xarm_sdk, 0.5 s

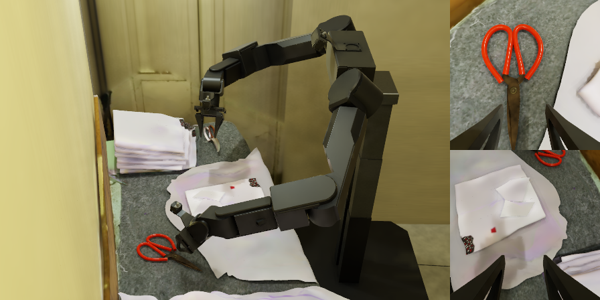R 555 54 179, 6 63 -77, 100 -10 -1, 44. L 597 454 66, 46 -31 -83, -54 -84 1, 48. Base. Camera 429 1638 1251, 4 -81 -58, -100 -4 0
right.set_servo_cartesian([554.8, 53.8, 179.3, -179.3, -39.5, 83.8])
right.set_gripper_position(377)
left.set_servo_cartesian([596.5, 454.3, 65.6, 179.2, -33.9, -32.2])
left.set_gripper_position(406)
base.move(0.0, 0.0, 0.0)

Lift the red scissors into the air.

right.set_servo_cartesian([564.4, 50.1, 185.9, -179.7, -39.8, 83.3])
right.set_gripper_position(387)
left.set_servo_cartesian([602.1, 461.4, 65.7, 179.4, -34.2, -31.4])
left.set_gripper_position(414)
